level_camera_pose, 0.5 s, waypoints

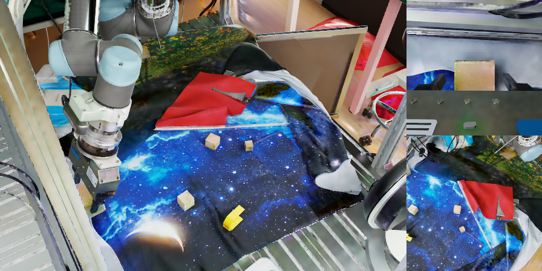R -280 872 584, -34 91 -23, -56 1 83, 88. Camera 930, 0 75 66, 100 0 0
R430718396466591477444501583088

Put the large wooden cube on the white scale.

R430721396466591477444500583088
